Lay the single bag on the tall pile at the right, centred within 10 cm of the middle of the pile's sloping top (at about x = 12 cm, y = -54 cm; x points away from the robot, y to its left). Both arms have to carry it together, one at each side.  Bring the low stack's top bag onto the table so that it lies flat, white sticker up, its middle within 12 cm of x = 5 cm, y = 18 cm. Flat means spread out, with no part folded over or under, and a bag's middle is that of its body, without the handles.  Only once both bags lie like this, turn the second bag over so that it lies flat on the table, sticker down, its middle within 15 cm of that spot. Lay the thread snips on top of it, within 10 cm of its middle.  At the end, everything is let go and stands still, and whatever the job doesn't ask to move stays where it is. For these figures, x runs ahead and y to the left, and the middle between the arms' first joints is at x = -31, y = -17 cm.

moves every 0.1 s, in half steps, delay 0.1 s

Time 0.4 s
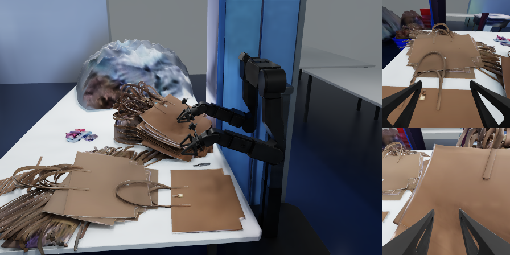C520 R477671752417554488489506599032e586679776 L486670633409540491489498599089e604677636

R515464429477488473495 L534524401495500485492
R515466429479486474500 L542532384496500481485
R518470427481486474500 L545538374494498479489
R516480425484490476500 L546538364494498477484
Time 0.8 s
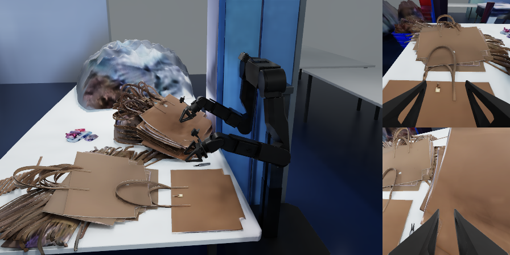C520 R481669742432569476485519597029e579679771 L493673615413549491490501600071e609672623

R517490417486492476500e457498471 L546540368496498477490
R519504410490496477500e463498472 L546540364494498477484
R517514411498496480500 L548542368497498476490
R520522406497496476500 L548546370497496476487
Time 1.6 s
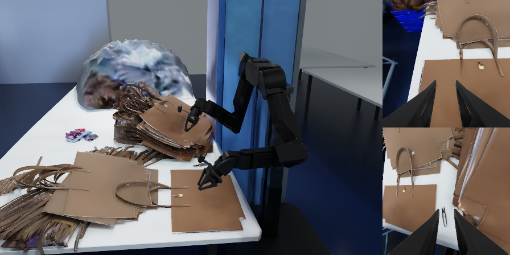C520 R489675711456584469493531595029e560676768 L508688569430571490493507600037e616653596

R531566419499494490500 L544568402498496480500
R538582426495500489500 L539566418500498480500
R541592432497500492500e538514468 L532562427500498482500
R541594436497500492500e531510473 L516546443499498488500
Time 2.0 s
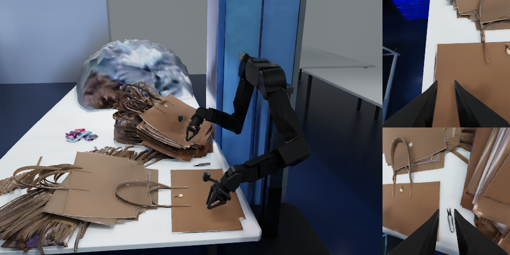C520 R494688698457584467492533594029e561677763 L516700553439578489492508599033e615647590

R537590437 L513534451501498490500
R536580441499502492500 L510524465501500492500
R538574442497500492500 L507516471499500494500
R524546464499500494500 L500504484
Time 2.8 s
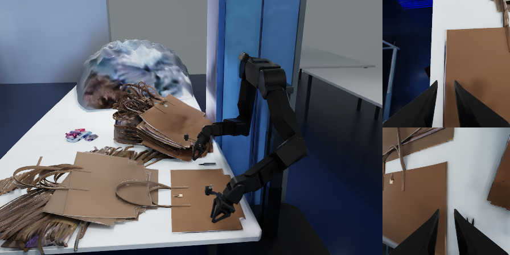C520 R501706685459585466493534594029e569679757 L520707546444582489492508599033e611644587

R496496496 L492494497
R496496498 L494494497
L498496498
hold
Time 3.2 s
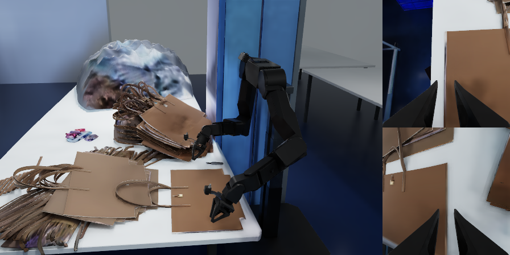C520 R500705685458584466493534594029e568679757 L519706546443582489492508599033e610643586

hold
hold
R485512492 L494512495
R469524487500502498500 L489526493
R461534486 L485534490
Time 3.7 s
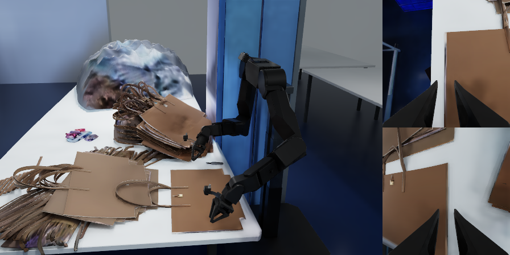C520 R498708685459585467493533594029e566678756 L517708545442581489493509599033e608643586

R464534480 L487538493502500498500
R476532483e469490491 L488534499
R485530490e472492499 L492532501
R488520497 L496526504
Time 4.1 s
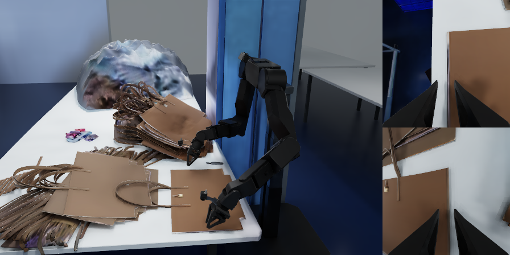C520 R492713680459585466494535594029e561677753 L514712543443581489494509599033e602643585

R498520498 L498520504
R502516500 L499518506
R502512502 L501518508
R502506502e489498511 L499512510
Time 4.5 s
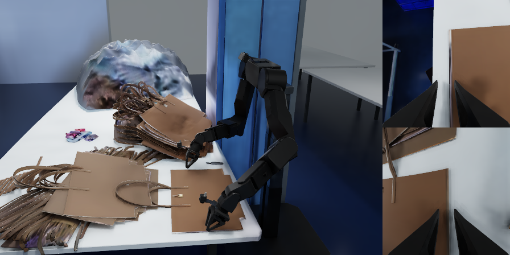C520 R492716680460585466495535594029e559676753 L514714541443581488493510599033e600643585

R502504502e489498511 L499512512
R495500506 L497510512
R495502512 L499510512
R497504510 L499510512
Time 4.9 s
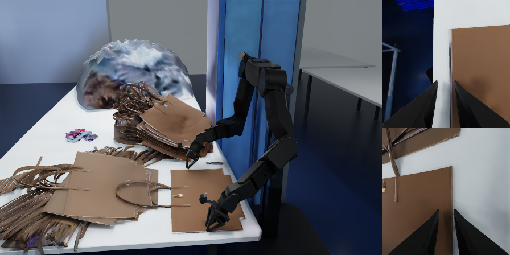C520 R492716679460585465494535593029e558676753 L514714541443581488493510599033e600643585

R499502508 L499510512
R499502506 L499508510
L499504506
hold
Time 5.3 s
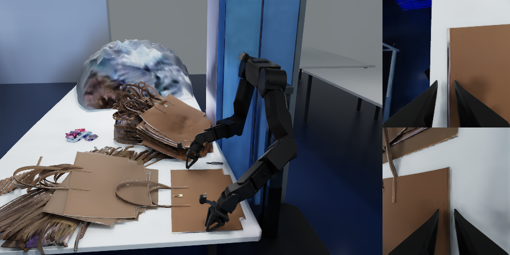C520 R492716680460585466494535594029e558676753 L514715543443581489493509599033e600644586

hold
R500498500498502500470 L500500500500500500468
R500498500498502500470 L500502500500500500468
R500500498500500500485 L500500500500500500482
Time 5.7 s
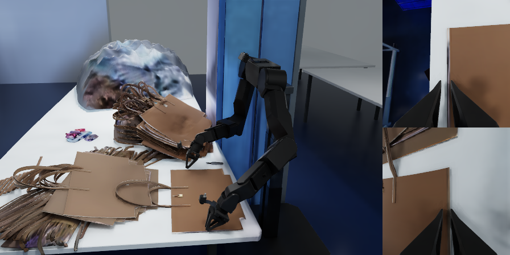C520 R492716680459585466494534594000e558676754 L514715543443581489493509599000e600644586

hold
hold
hold
hold
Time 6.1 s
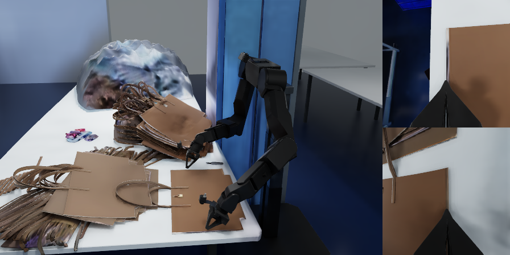C520 R492716680459585466494534594000e558676754 L514715543443581489493509599000e600644586

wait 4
R504494500498500500514 L502496500500500500514
R506490503500500500507 L506492503500500500507
R511478507500500500519 L516482504498502500520
R513468513500500500513 L522470504498502502513
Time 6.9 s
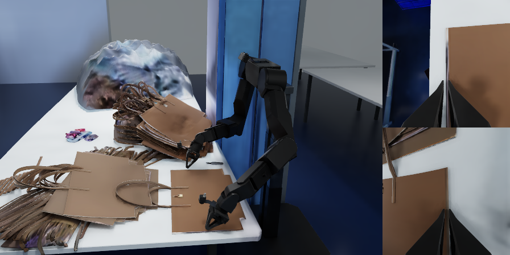C520 R492713681460585467496534594016e558676755 L514713545443581490494508600016e603644586

R520460516500498502518e493498531 L536464500498500500518
R522458520500498502510e490498535 L536456500498500500511
R515462514500496504505 L524458497496502502506
R507468507 L517462492
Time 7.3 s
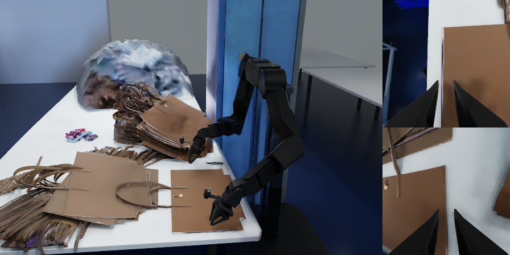C520 R496707684460586467495534594029e558676758 L519708547443581491494507600030e609644586

R506482503 L511474489
R502494504 L511486491
R499500506 L509492491
R499500506 L509494491
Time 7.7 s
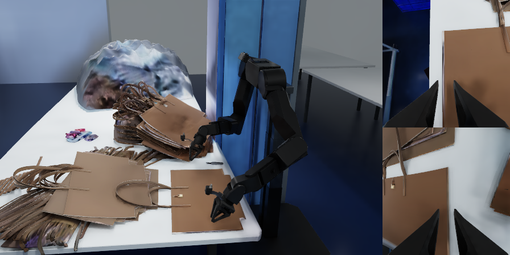C520 R497706684460585466495535594029e557676759 L519707547442581491495508600030e611643586

R499500506 L509494491
R499500506 L509494491
R500498504 L507494491
L503494494
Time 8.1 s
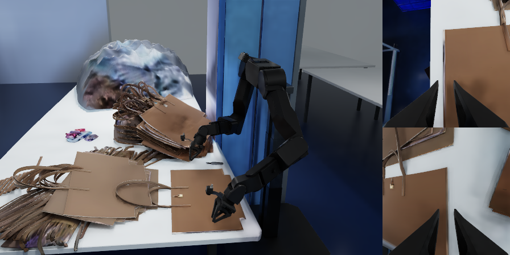C520 R496706684459585467495534594029e557676759 L520706546443581490495509599030e611643586

hold
hold
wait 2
R492514495 L492514495
R485528490 L483526492
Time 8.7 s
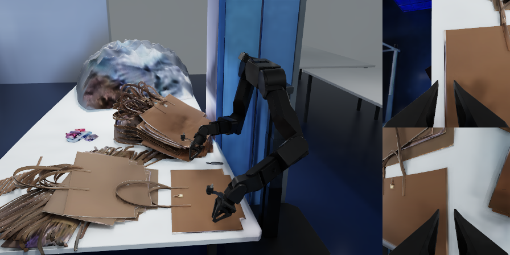C520 R496705684458584466494534594029e557676759 L520706545442581490495509599030e610642586

R483540486 L479540490502498496500
R481548486500504496500 L468542495
R484534480 L472536497
R488524477 L480532500
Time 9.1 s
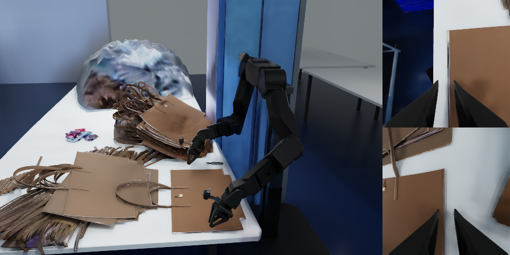C520 R493713683458585467494533594029e557676758 L516711542442581489493509599030e605643585

R490518485e481492490 L488528503
R493516489e481492494 L487526509
R493510493 L491524511
R499512494 L489520513
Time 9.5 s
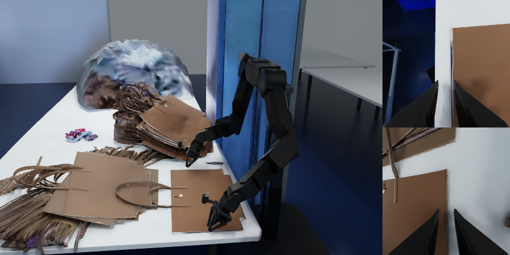C520 R491715681457584466494535594029e556675757 L516714540443581488493510599030e601642585

R503512494 L491516513
R503508494 L489512513
R503506492 L488510515
R503506492 L488512515
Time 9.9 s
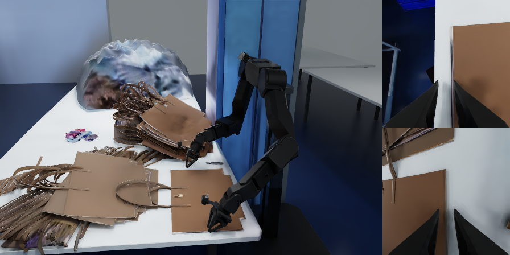C520 R491716681458584467495534594029e555675757 L516714541443581488493509599030e600643585

R503506494 L488510515
R500504498 L493508511
L498504504
hold
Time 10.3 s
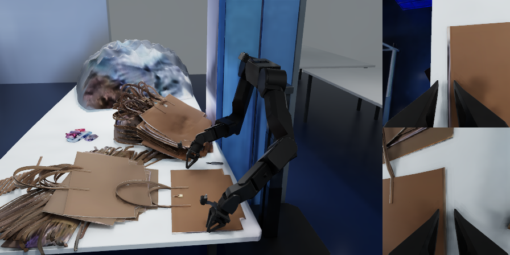C520 R492717682459585467495534594029e555675757 L515716542443581489493509599030e600643585

R498500498500500500471 L498502500500498498471
R498498498500500500471 L498500502500500500471
R498498498500500500485 L498500504500500502485
R498496498
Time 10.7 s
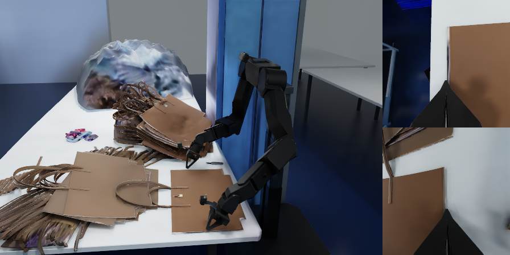C520 R491717682458585467495534594000e555675757 L514716542443581489493508599000e599644585

hold
hold
hold
hold
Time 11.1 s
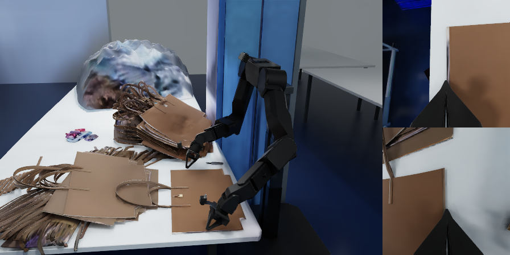C520 R491717682458585467495534594000e555675757 L514716542443581489493508599000e599644585

hold
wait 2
R502494500500500500514 L502494500500500500514
R506490503500500500507 L506490501500500500507
R509478507500500500519 L516482502500502500519
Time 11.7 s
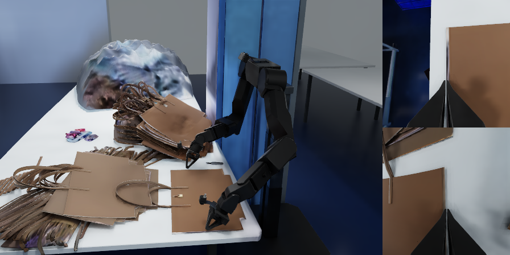C520 R492717682460586468496534594008e555675757 L514715543443582489494509599009e601644586

R515466510500498502513 L526472501500500500513
R517456514498498504518 L532460497498500500518
R520456522500500504510 L530452499498500502511
R515468528502500504505 L523456492496500502506
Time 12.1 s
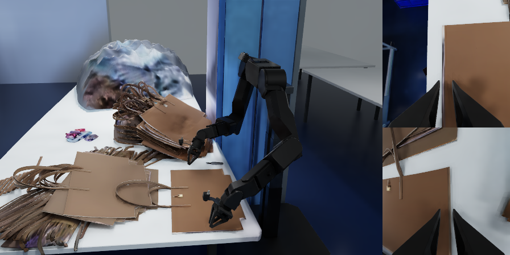C520 R494708682459585467496535594029e555675758 L519711546444582491494506600029e607644586

R516480520e493496529 L515460488
R512494515e494498521 L507474489
R505502513 L507484489
R499500510 L505490488
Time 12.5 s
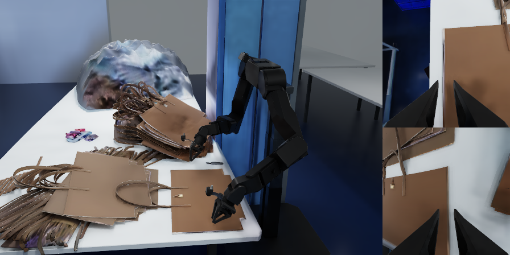C520 R497706684460585466495535594029e554675761 L520708546443582491494508600030e611643586

R499500510 L505492488
R499500510 L505492486
R499500510 L505492488
R499500510 L507494489
R499502506 L505496494
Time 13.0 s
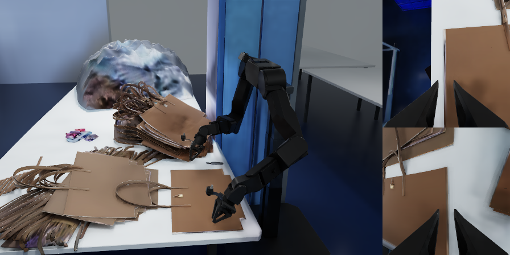C520 R497706685459585467495534594029e554675761 L521707545443582490494508599030e611642586

hold
hold
hold
R494514495 L490512497
R487528489 L479524494
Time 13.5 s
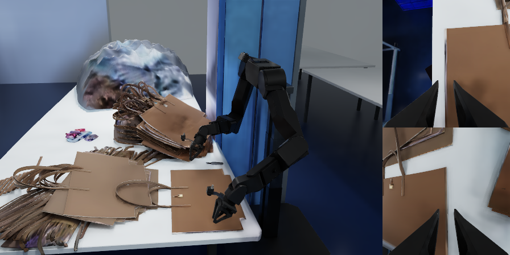C520 R496706684458584466493535593029e554675761 L521707544443581489493509599030e609642586

R484540484502500498500 L473536491
R479548488 L462538498
R484532480 L470534501
R486522480 L478526502
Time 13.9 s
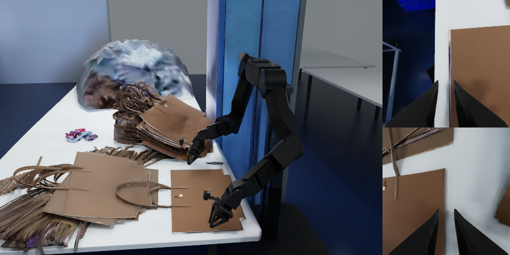C520 R493713683458584467493533594029e554675760 L516711541443581488493510599030e605642585

R492518485 L485524507
R495516489 L487522511
R501514492e490496497 L486522515
R501512492e490496499 L488520515
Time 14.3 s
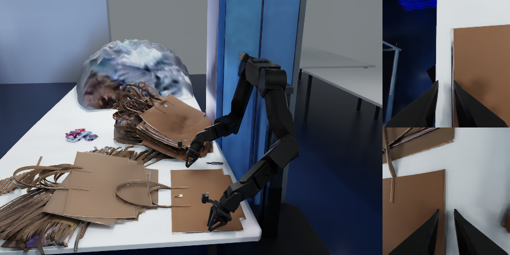C520 R492715681458584466494534594029e553674759 L516713540443581487492510599030e601642585

R496508496 L488518515
R500510496 L489516513
R504512498 L486514515
R504510498 L486512515
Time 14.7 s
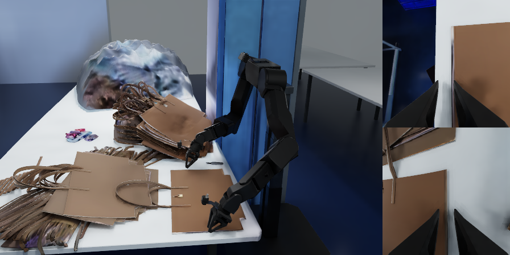C520 R491715681458584467494534594029e552674758 L516714540443581487492510599030e600643585

R504508496 L486512515
R504508496 L486510515
R504508498 L491506511
R502504500 L497504506
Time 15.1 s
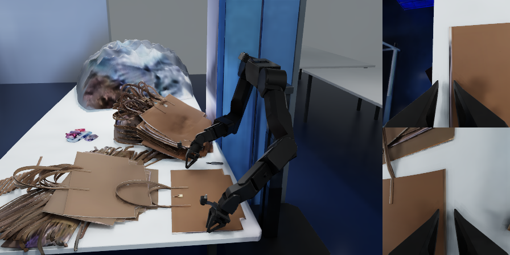C520 R491717681458585467494533594029e552674758 L514716542443581489493509599030e600643585

hold
hold
R500500498498498500471 L498500502500500500471
R500500498498498500471 L498500500500500500471
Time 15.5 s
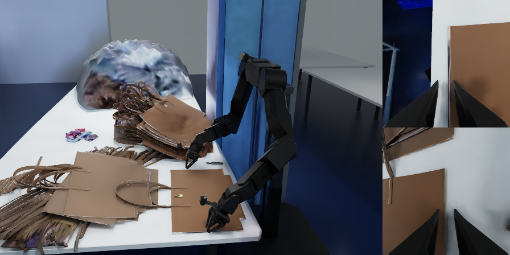C520 R491717681459585466493534594015e552674758 L514716542443581489493509599016e599644585

R500500502500500500485 L500500500500500500485
hold
hold
hold
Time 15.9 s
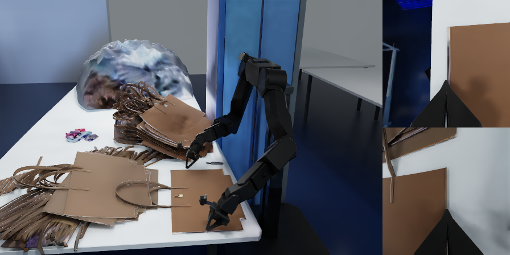C520 R492717681459585466493534594000e552674758 L514716542443581489493509599000e599644585

hold
hold
hold
hold
R502494500500500500514 L504496500500500500514
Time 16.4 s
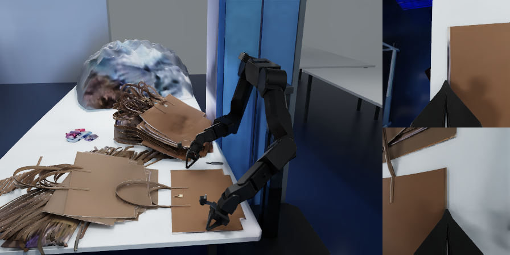C520 R492717681459585466493534594001e552674758 L514716542443582489493509599001e600644585

R504490502500500500507 L506490503500500500507
R509478507500500500518 L514478501500502500519
R513464509500500502513 L522470504500502502513
R517454512498498504518 L532462497498500500518
